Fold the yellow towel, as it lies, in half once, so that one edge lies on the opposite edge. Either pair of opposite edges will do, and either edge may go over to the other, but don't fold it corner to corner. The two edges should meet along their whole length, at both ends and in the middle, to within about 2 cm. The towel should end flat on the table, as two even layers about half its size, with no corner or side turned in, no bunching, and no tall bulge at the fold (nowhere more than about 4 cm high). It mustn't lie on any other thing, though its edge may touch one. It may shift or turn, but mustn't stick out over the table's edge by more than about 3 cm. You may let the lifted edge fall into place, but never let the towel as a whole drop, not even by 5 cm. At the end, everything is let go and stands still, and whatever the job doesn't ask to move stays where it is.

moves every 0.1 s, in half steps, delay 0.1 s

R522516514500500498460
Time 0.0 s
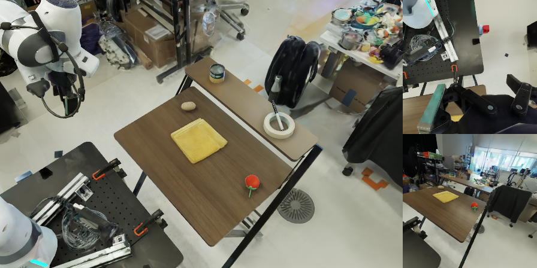C554 R398681407469595494444487582089e366576312

R545530527500500496460
R549532529499500494460
R562540536497498494460
R571542543497498494467
R580544552497498494477
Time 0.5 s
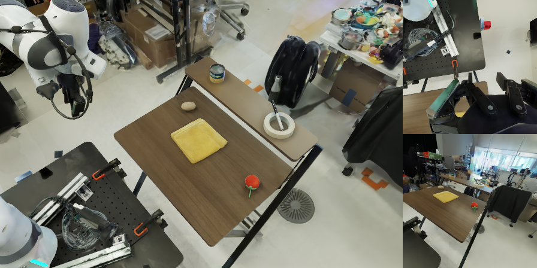C554 R404686410472596494445489583050e370575317

R567536545498498496487
R569538547497498494500
R573542549497496494500
R580546552497496492500
R565538543497498494500
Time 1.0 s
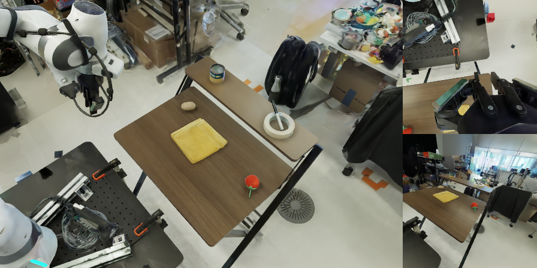C554 R415694417476597493444492582032e380575328

R567542545497498494500
R569544547497500494500
R578548550497500492500
R565540543497502494500
R567544545497502492500
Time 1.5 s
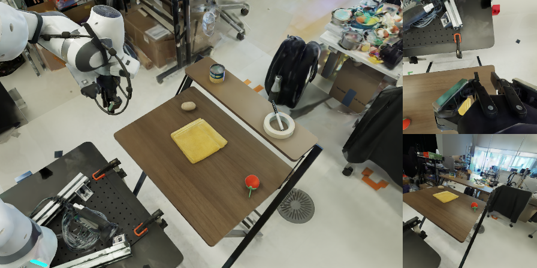C554 R426702424480598492442495581032e389578338

R571546547497502492500
R578550550497502490500
R567542541497502492500
R567546543497502492500
R571550545497502492500
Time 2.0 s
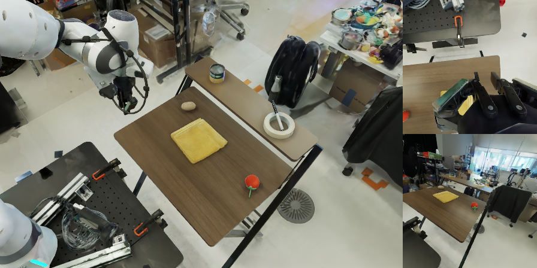C554 R436711430484598491442498581032e399582347

R578556550499502490500
R565546543499502492500
R565550543497502492500
R567552545497502490500
R574558551497502488500
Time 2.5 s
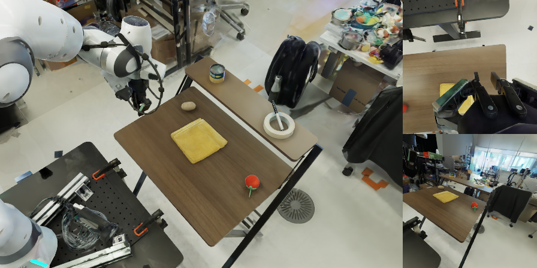C554 R446720436488599490441501581032e407588355

R561548544497502490500
R563554544497502490500
R565556545497502488500
R574562551499502486500
R561552544499502488500
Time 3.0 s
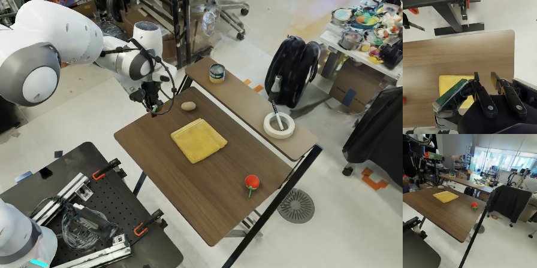C554 R456729442493599489441505581032e413597363

R561556544497502488500
R565560543497502488500
R571564549497500486500
R561554542499500488500
R561560542499502488500
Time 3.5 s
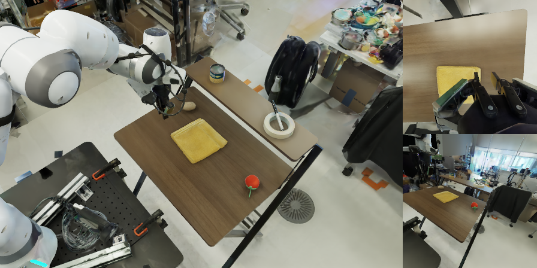C554 R466740448498599488441509581032e418606371

R563564542499502486500
R567564543497502486500
R559558540497500486500
R554552537497500488500
R548544533499502488500
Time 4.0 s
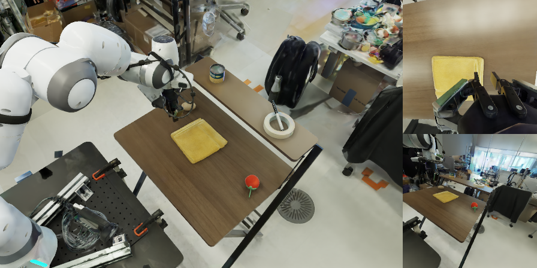C554 R474750454503599487442512580032e422617378

R543536528499502490500
R539530524499502490500
R534524521499502490500
R530520519499500490500
R528518517499500492500
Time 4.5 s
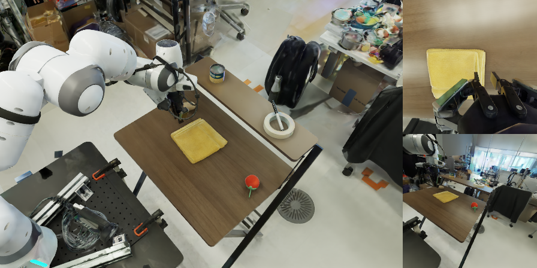C554 R478757457506599487442514580032e423625381

R526516517499500492500
R526516515497502492500
R526514513497502492500
R521510510497502492500
R517504506497502494500
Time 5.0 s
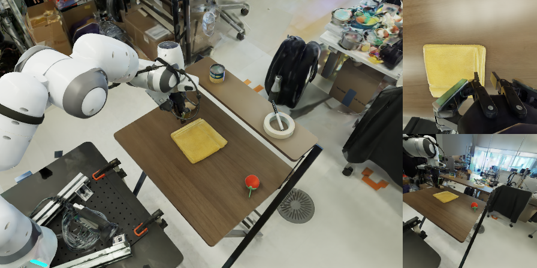C554 R481760459507599487442515580032e423629383

R515500505497502494500
R514498503
R514498503
R510498501
R506500499
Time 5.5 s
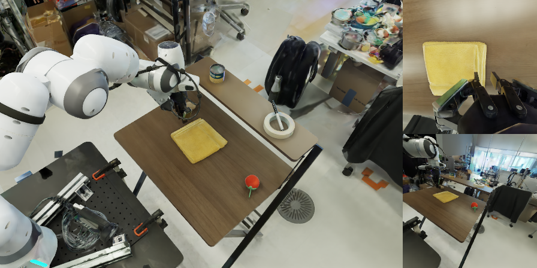C554 R482760459509599487443516580032e423630383

hold
hold
hold
hold
hold
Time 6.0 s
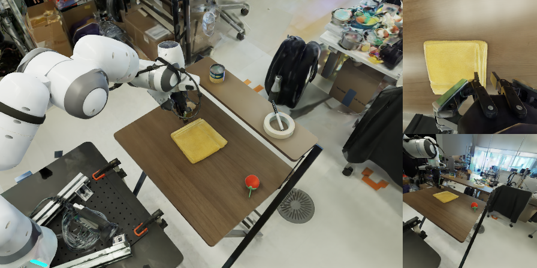C554 R483760459510598486443518581032e423631384

hold
R502518504
R505534506
R507544509
R509546509
R509542511
R509528511
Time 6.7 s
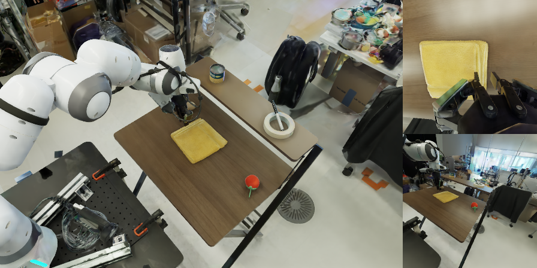C554 R483766459510598485443518580032e424635385

R507522511502498500500
R505518510
R505518510
R505520508
R505522508
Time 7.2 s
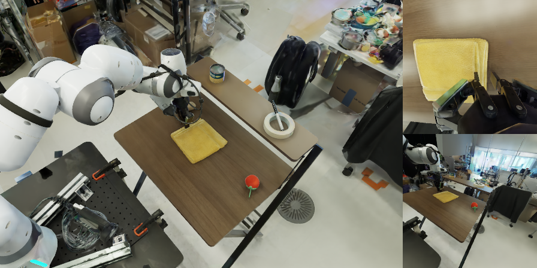C554 R484770460510598485444518581032e424640386

R503518506
R503512506502496500468
R503506506502496500468
R505502506502496500470
R505500506502498500481
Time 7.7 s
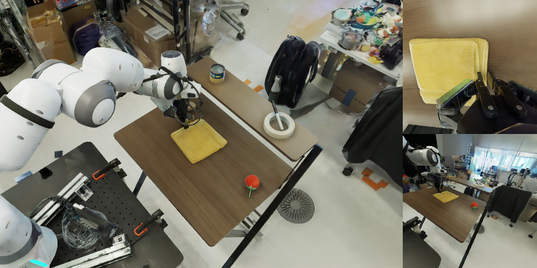C554 R484772460510598484443518580014e425642386

R503502506502498500491
R502502504502498500491
R502502504502498500491
hold
hold
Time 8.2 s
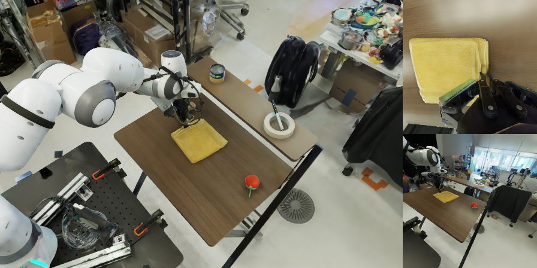C554 R484772461510598485443518580009e425642386

hold
hold
hold
hold
hold
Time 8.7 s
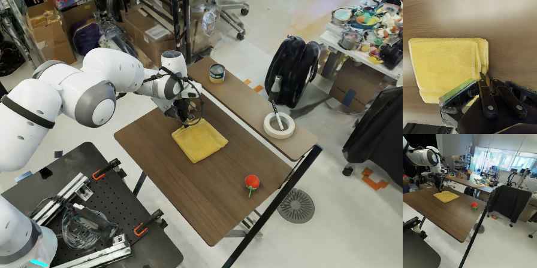C554 R485772461510598485443518580009e425642386

hold
R500476498504498504491
R502452498507496505491
R512414481511494511491
R518382462516494516491
R531372432518494522491
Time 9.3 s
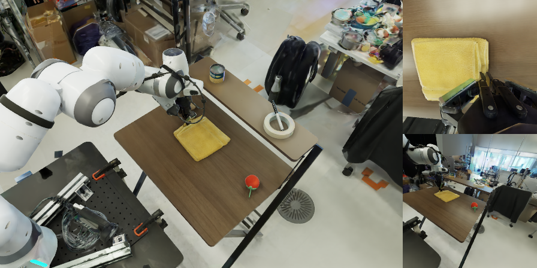C554 R488767462510599489440515579009e426639384

R539376409521494524491
R538410400518492522491
R530444400516492518491
R519470412514492517491
R512498422514494517491
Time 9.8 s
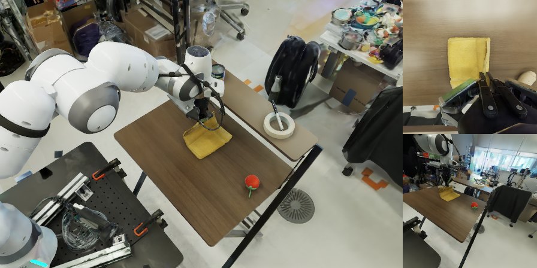C554 R501751448501600500437501577009e434625371

R513516430516494516491
R517526436516494516491
R516540446516494514491
R514548458516494514491
R509548473515494512491
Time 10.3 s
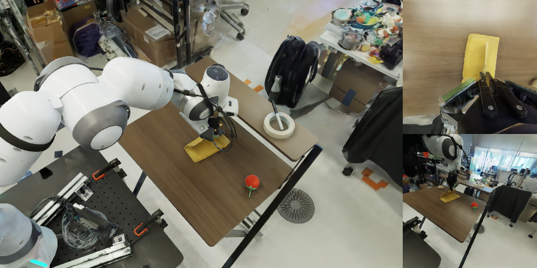C554 R509756434493600507434490575009e441625362

R505542485513496511491
R504530496513496509491
R503522506511498507491
R499518510511498507491
R497518512509500507491
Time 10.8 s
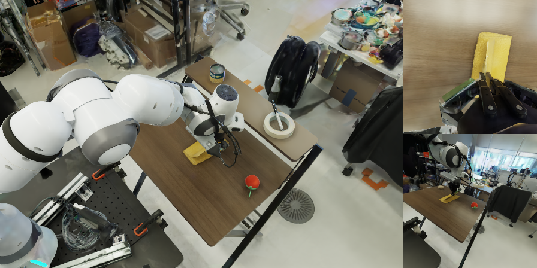C554 R511764428488599511432484572009e446630358

R497516512509500507491
R499514510509500507491
R499514510509500507491
R501512510509500505491
R499508510509500505491
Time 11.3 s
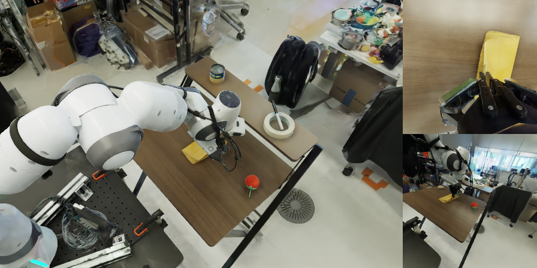C554 R512768428486598513432481571009e448634357

R497500512507500505491
R497496512506500503491
R497492512506500503491
R495492513506500503491
R495492513506502503491
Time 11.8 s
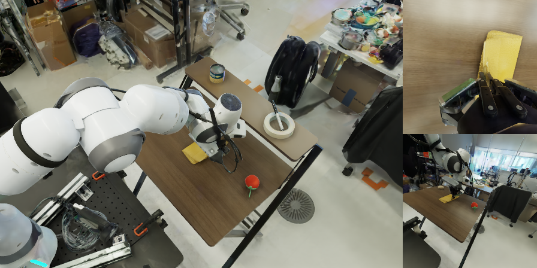C554 R512770428486598514432480570009e449635356

R497494510
R496496504
hold
hold
hold
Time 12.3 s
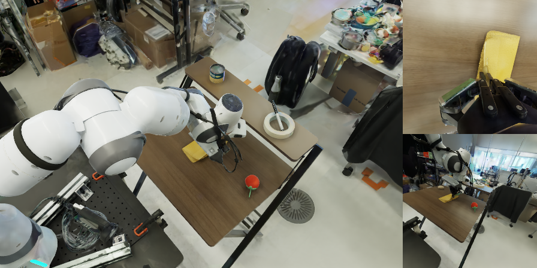C554 R512769429485597517433477570009e449635355

hold
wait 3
R500500500498500500527
R500500500498500500527
R500500500498500500527
R500500500498500500517
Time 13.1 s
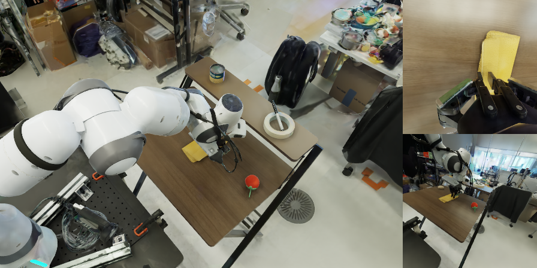C554 R511769429484597517433477570024e449635355

R500500500498500500507
hold
hold
hold
hold
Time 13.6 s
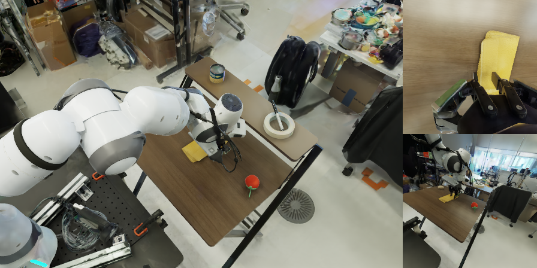C554 R511769429484597517433477570036e449635355

R502500496
R502500496
R502500496
R503472488
R506444479
R503404474500500500540
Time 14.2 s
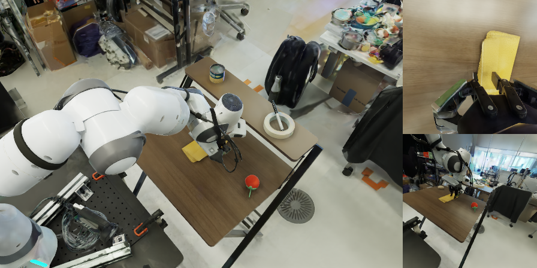C554 R512768429485597516433478570036e449634355

R499370468500500500540
R489372469500500502540
R477384470500498502540
R469426477500498504531
R468462481500498504522
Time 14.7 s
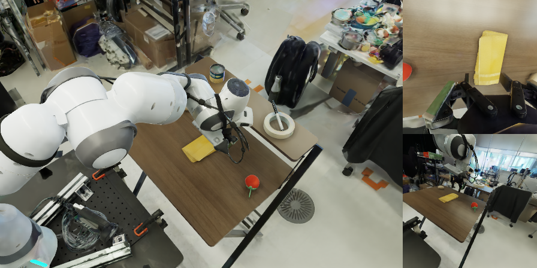C554 R516749427486598516433479571073e446624352

R468486485502498504512
R472496487
R477496488
R483492492
R487490493
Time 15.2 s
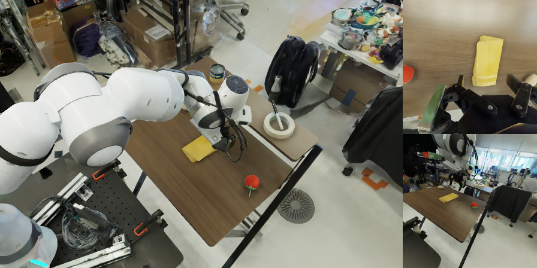C554 R513747425484598515433478571089e445620351

R492490497
R496494498
hold
hold
R502504504
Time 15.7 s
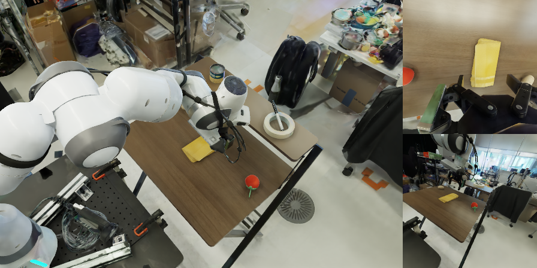C554 R511746424484597516432477570089e444618349

R502504504
R504502504
R504502504
R504502502
R504502502
R504502502
R504502502
R504502502
R504502502
R504502502
R504502502
R502504502
R502504502
R502504502
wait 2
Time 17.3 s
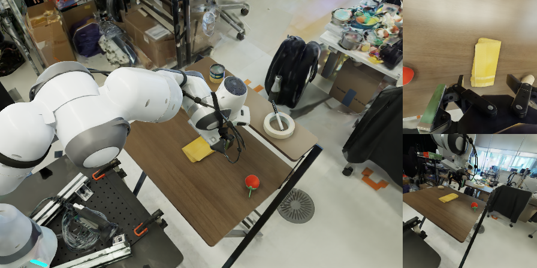C554 R512746425484597517432477570089e444618350

hold
hold
hold
hold
hold
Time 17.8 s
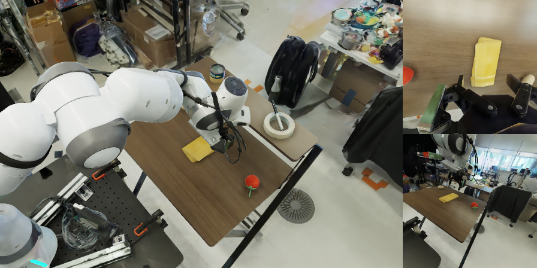C554 R512746425484597517432477570089e445619350

hold
hold
hold
hold
hold
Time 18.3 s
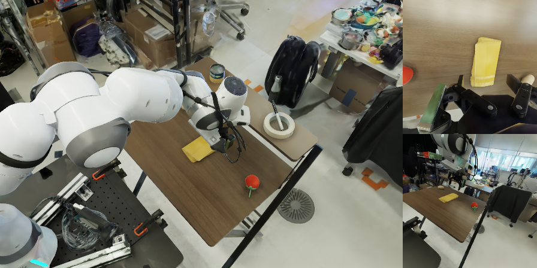C554 R512746425484597517432477570089e445619350

hold
hold
hold
hold
hold
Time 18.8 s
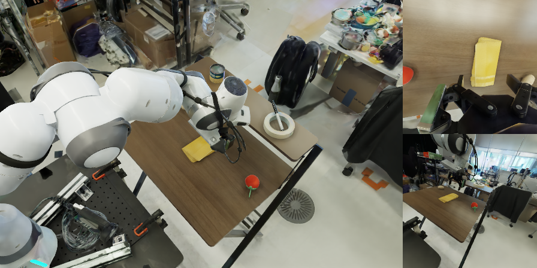C554 R512746425484597517432477570089e445619350

done
